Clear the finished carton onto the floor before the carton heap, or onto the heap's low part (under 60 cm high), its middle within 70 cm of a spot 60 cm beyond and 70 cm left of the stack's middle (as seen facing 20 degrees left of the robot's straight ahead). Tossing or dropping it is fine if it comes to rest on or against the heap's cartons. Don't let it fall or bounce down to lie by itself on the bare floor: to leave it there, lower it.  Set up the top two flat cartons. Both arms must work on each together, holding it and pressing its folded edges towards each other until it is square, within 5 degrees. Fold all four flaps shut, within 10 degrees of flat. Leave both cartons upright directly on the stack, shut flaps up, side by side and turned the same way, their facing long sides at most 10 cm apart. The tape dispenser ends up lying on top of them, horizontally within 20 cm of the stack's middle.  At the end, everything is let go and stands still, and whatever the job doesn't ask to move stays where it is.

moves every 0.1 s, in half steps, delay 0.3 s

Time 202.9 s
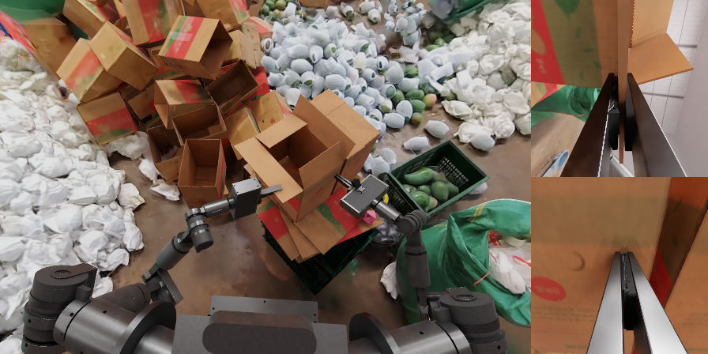C561 R569764396435521573575500566000e645796280 L515744372590516541513401510003e403790304

R500504500 L500504500
R500504500 L500506500
R498504498 L500506500
R498504500
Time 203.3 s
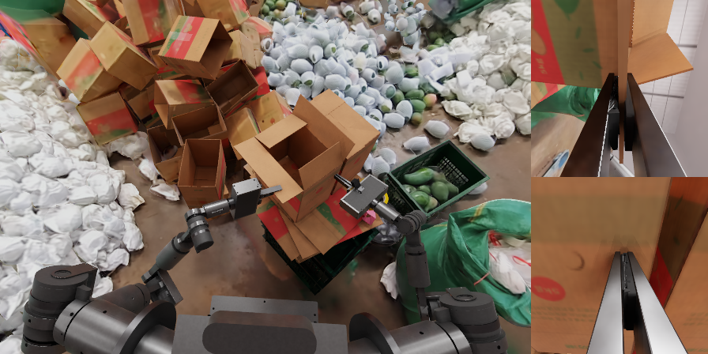C561 R569765397435521573575500566000e645796280 L515745372590516541513401510003e403790304

R500506500 L500504500
R500506500 L500506500
R498504500 L500506500
R500500500 L500500500
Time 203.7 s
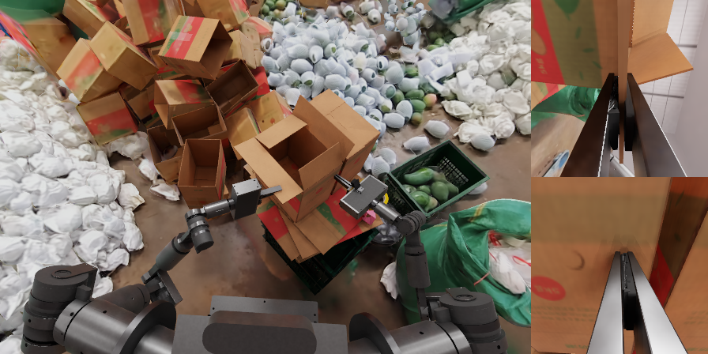C561 R569766397435521574575500566000e645796279 L515745372590516541513401510003e403791304

L500500500
L500500498
hold
hold
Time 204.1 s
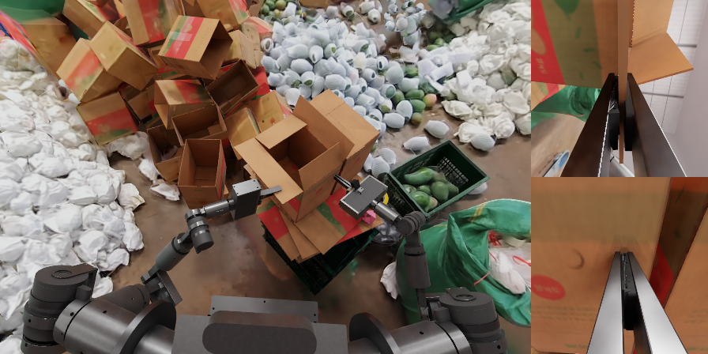C561 R569766397435521573575500566000e646796280 L515746371590516541513401510003e402791303

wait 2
R499464484504490506500
R500426466509478510500
R476426463508482508500
R446434463506486506500
R434436460504486506500
R436436459506488508500
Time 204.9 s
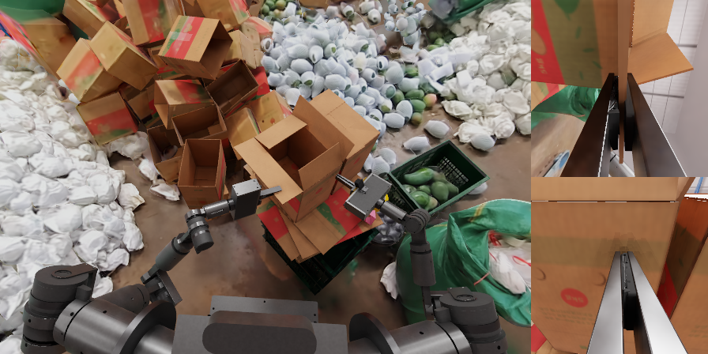C561 R567754391427514567567500574000e647795283 L514746371590516541513401510003e402791304

R434436460506486508500
R434436462504486506500
R453456481502492502500
R472480498
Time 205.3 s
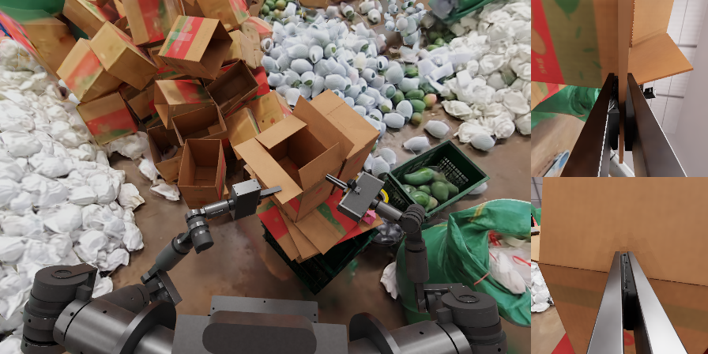C561 R552741381419508558559500581000e641794289 L514746371590516541513401510003e402791304

R476486503
R478486503500498498500
R480494509498500496500
R483500519496502494500
